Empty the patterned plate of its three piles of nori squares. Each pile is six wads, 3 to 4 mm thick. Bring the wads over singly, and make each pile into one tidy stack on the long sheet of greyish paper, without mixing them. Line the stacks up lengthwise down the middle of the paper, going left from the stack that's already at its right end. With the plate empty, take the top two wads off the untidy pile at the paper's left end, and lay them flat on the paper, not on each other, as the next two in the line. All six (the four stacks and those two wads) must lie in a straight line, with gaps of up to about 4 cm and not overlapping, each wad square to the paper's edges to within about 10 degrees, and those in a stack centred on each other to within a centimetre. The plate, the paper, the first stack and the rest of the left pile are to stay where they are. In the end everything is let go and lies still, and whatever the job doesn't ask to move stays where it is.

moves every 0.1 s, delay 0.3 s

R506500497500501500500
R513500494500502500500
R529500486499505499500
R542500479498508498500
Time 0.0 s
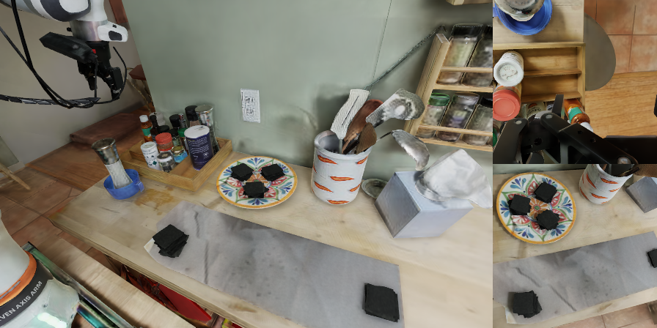C536 R385565437475596509414473543089e378475315

R559499468498511497494
R569498460497513497494
R575497454496516496492
R576497452495517496500
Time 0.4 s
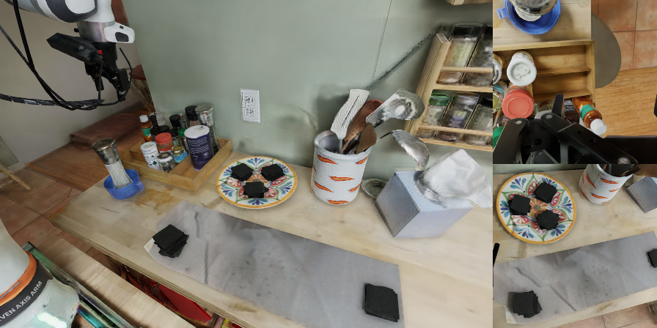C536 R395566434476597510417474549087e378474314

R575498452495519496495
R573499452494521496500
R572501453494523495500
R572502453493524495500
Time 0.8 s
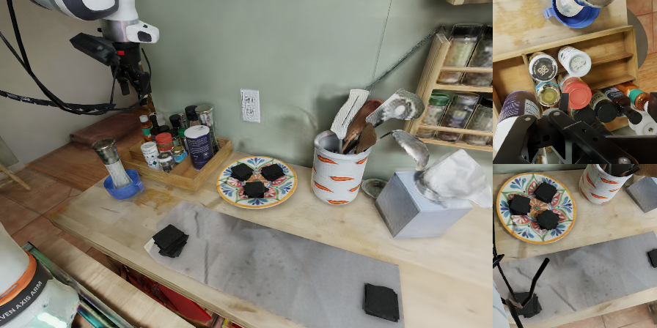C536 R422566421482598511427479566078e378474310

R572504454493524495500
R573506456493525495500
R574510458494524496500
R576513461494524496500
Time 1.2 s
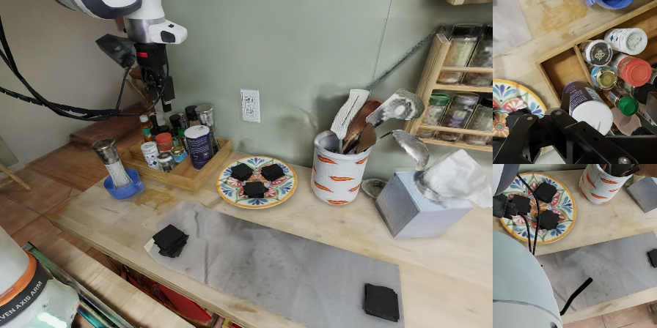C536 R442567409488599509442485580077e379474309

R578517464494523496500
R579519466494522495500
R578524468494520496500
R577528469494519496500
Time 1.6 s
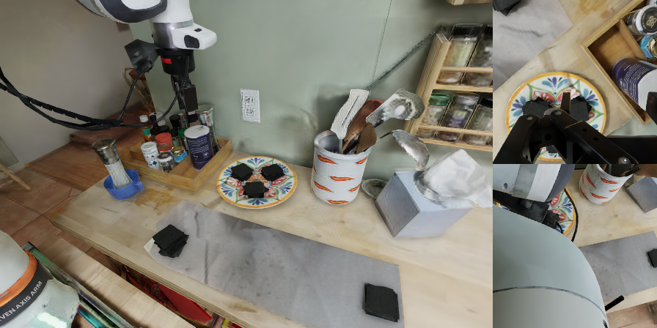C536 R463571395493600507463491592077e382474311

R568530473495516497500
R561530477495514497500
R546524484496510498500
R535518490497508498500
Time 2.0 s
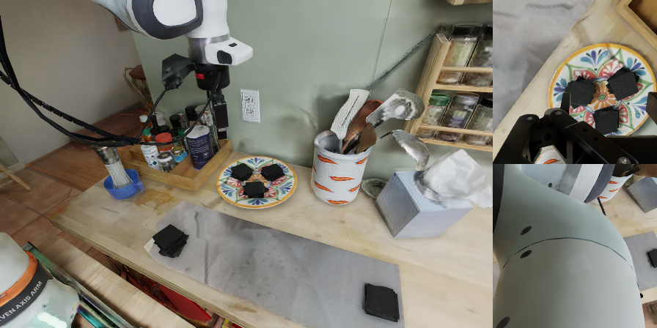C536 R484579384497600504481496598077e390475316

R523509495497505498500
R515502498498503498500
R510497499
R508496499
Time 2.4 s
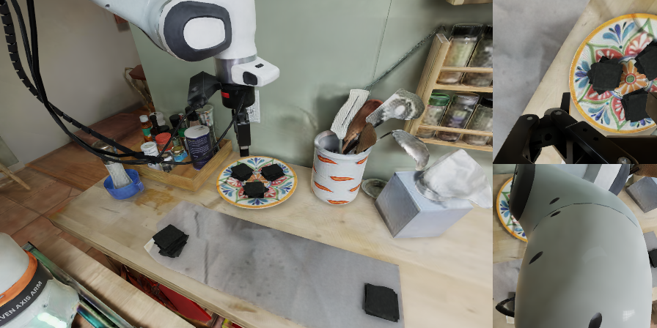C536 R494587379498600501489498599077e397477321

R508496498
R507497498
R506497498
R504499498
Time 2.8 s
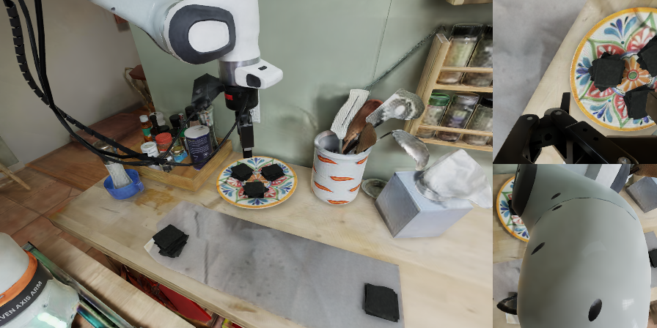C536 R495587379499600501490499599077e398478322

R502500499
hold
hold
hold
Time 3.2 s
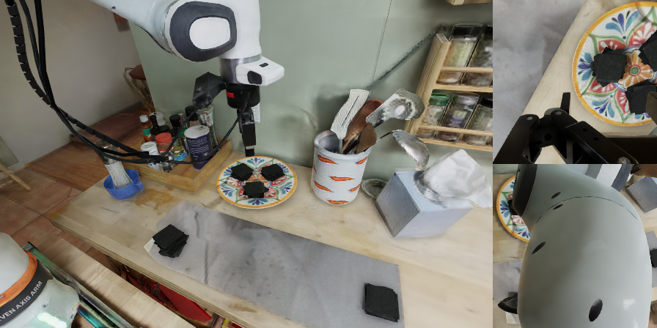C536 R496586379500600500490500600077e398478322

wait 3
R501504498
R503510497500501501500
R509523494500502501500
R514535493500503500500
R522550492501504500500
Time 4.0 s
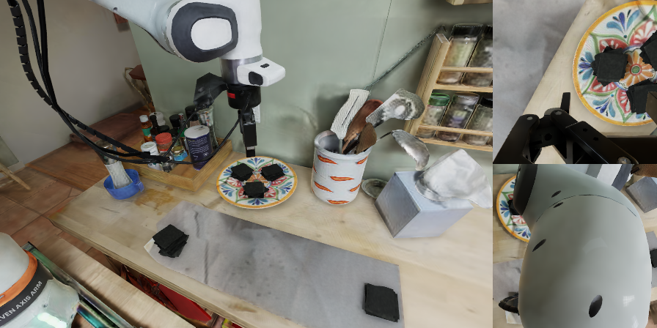C536 R496587379500600500491500600077e400478323

R526561491502504500500
R526562492502504500500
R524557493502503500500
R520542497503502499500
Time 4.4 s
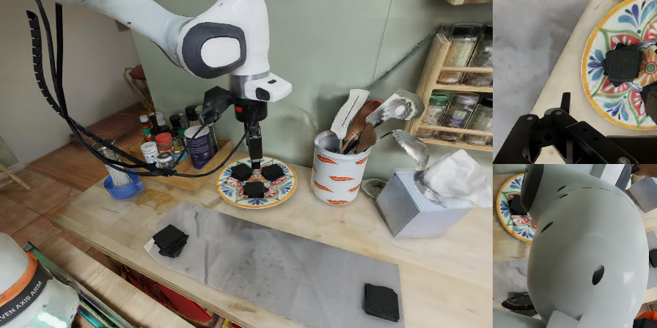C536 R502600374499600498496502600077e406481328

R516529500503501499500
R511514503503500499500
R507505504503499499500
R505500504504499499500
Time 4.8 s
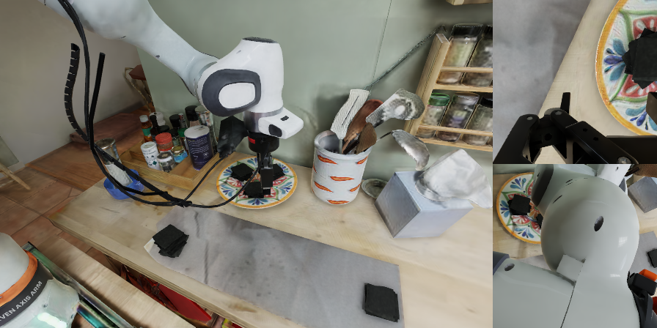C536 R506614372499600497500503600077e413485332

R504498504504499499500
R503499503504499499500
R502500503503498499500
R501500502503498500500
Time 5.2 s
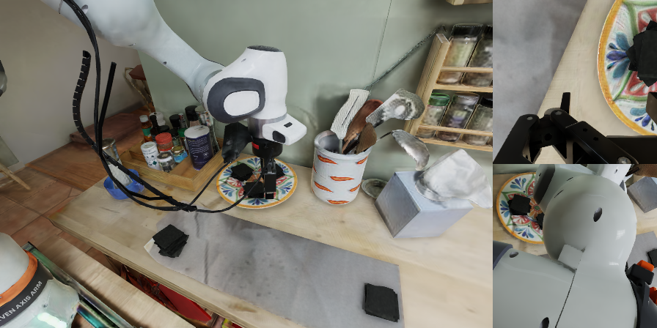C536 R508615372499600497500503600077e415487334

hold
hold
hold
hold
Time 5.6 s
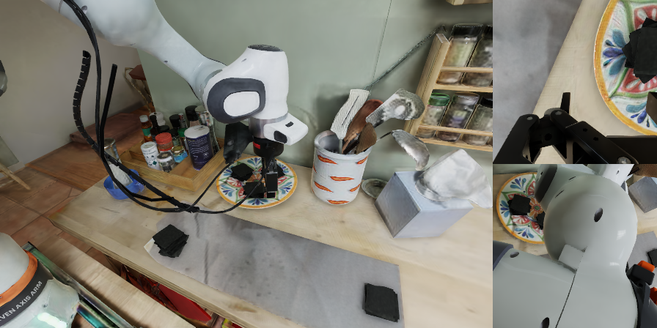C536 R508615373499600500499500600077e415487334

R498501499
R498501499
hold
hold
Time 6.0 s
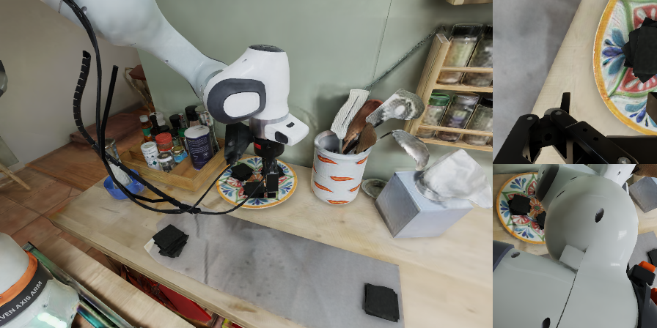C536 R508615372499600500498500600077e415486334

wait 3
R497496504
R495493508499501500500
R487487519
R480482530497501500500
R472491540495502500500
R466503544493502500500
R473520533493502500500
R483534519493502501500
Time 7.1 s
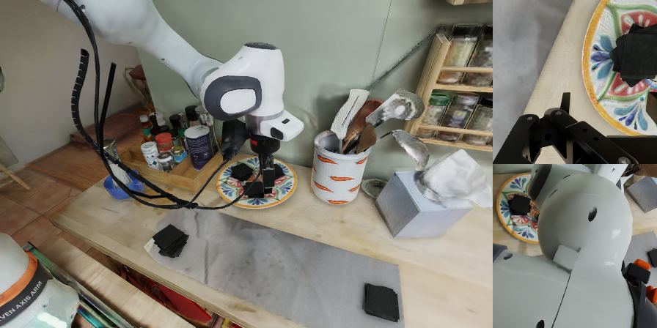C536 R505613380500600500498500600077e413486335

R494536505494502500500
R503532498495502499500
R505521498496502499500
R505512500497502499500
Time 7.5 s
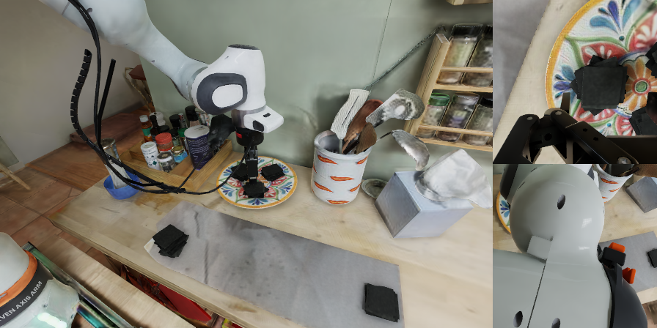C536 R497621389498600496498504600077e413488340

R505506501497502498500
R505503502498502498500
R505502502498502498500
R504503502498502499500
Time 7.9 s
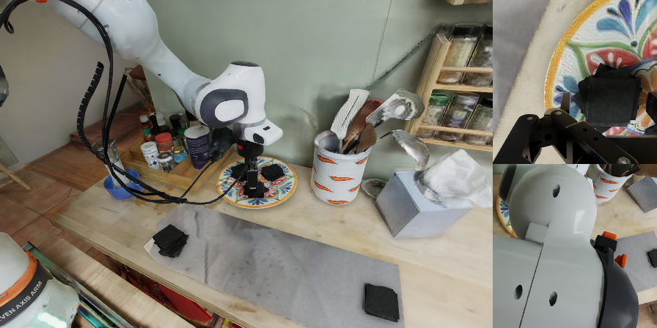C536 R497626388498600495498505600077e415490342

R504503502498502499500
R504503502498502499500
R504503502498502499500
R504502502498502499500
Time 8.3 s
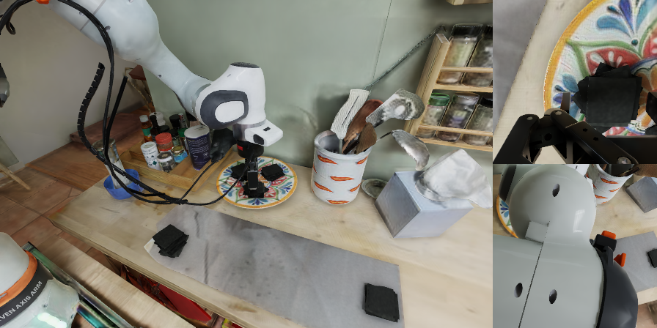C536 R497626388498600495498505600077e415491342

R504502503498502499500
R504501503
R503501502
R502501501
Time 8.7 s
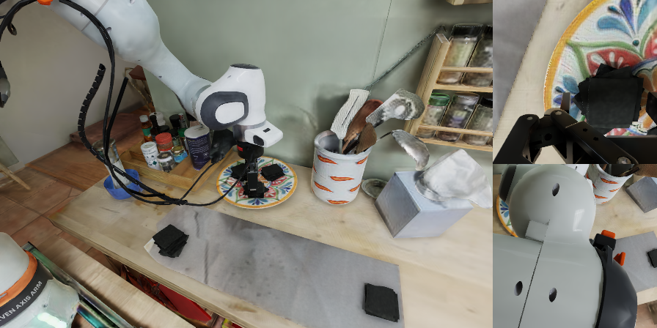C536 R497627388498600494499506600077e416491343

hold
hold
hold
hold
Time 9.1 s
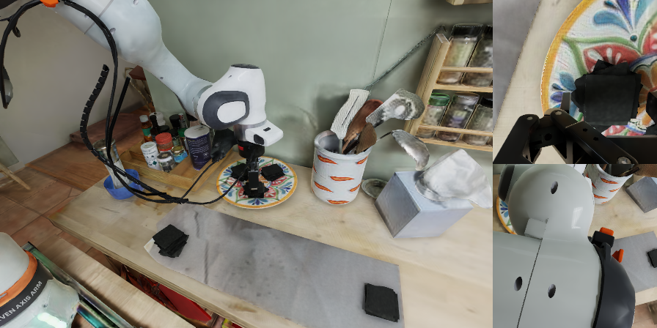C536 R498627389500600493500507600077e416492343

hold
R498499499
R498499499
hold
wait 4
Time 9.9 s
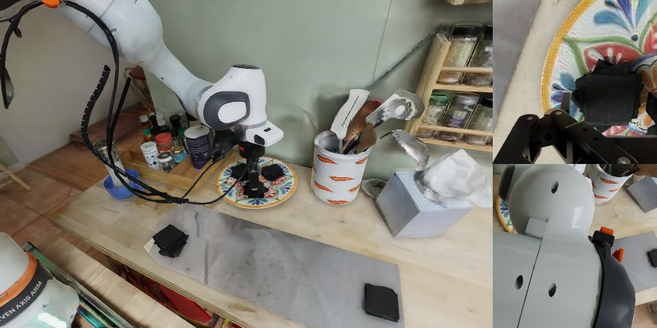C536 R498627388499600493500507600077e417492343

R500499500500500500460
R500500500500500500460
R500500500500500500461
R500500500500500500470
R500500500500500500479
R500501500500500500488
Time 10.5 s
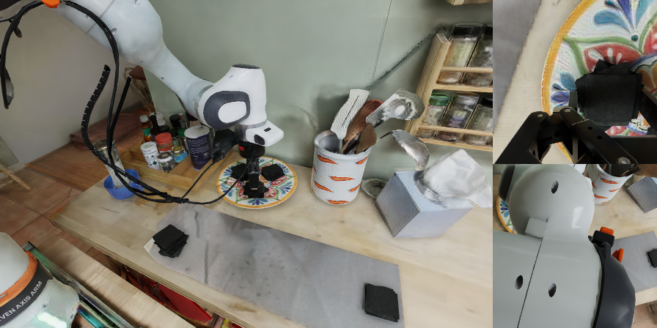C536 R498627388499600493500507600055e417492343

R499498499500500500489
R500496499500500500489
R500489499500500500489
R500482499
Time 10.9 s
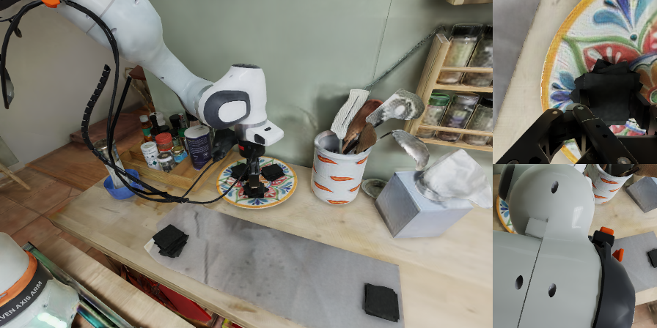C536 R498627388499600493500507600045e416491343

R501468496501501499490
R503457492502501499490
R510451471503502499490
R517449451504503499490
R521461436505502500490
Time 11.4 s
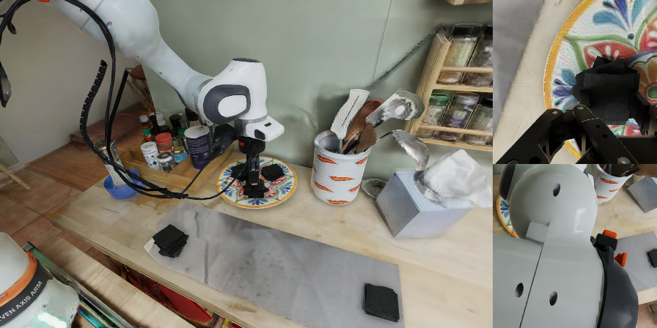C536 R499621388499600493500507600045e415489340

R520474431505501500490
R512487445505500500490
R505496462505500501490
R498500484504499501490
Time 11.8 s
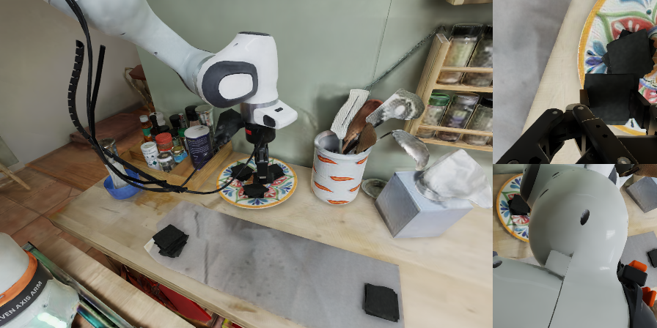C536 R507607372500600496504504600045e411485333

R495502497504499500490
R494502503503499500490
R494501504503499500490
R495500505503499500490
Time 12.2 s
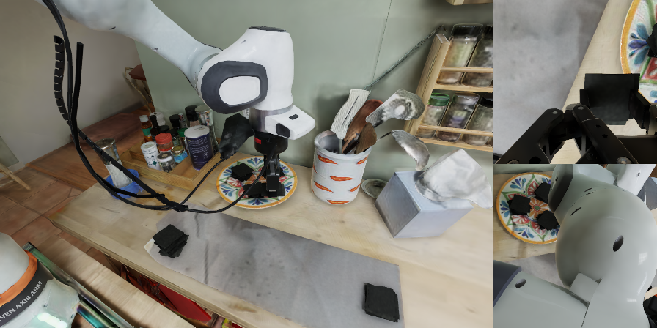C536 R509606361500600497505503600045e411483328

R495500505503499500490
R496500504503499499490
R498500501
hold
